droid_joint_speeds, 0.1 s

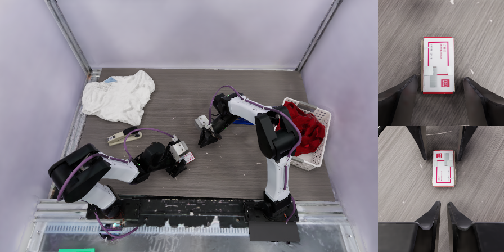R joints 26 117 81 -64 -59 -100, 256 -37 76, -46 74 -49, 85 52 -2, 11. L joints -47 86 16 37 11 7, 201 46 19, 42 -74 -53, -86 -50 1, 59. Camera -166 -1 948, 50 2 -86, 1 -100 -1

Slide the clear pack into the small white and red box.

[0.00, 0.01, 0.01, -0.01, 0.00, -0.01, 0.89, 0.04, -0.39, 0.11, -0.49, 0.03, 0.01, 0.34]
